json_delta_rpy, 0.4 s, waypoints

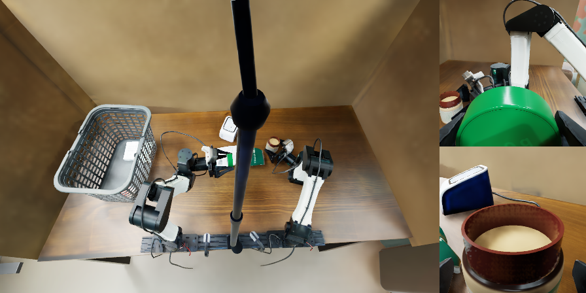R 468 -257 38, 80 60 -6, 60 -80 -1, 102. L 278 -1 235, 5 -100 4, -100 -5 3, 66. Camera -124 41 993, 53 0 -85, -3 -100 -2

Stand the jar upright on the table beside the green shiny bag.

{"right": {"position": {"x": 0.1, "y": -1.2, "z": -1.8}, "rotation": {"roll": 0.2, "pitch": 0.2, "yaw": 0.0}}, "left": {"position": {"x": -5.9, "y": 3.4, "z": -7.7}, "rotation": {"roll": 0.5, "pitch": -0.8, "yaw": -0.1}, "grip": 0.25}}
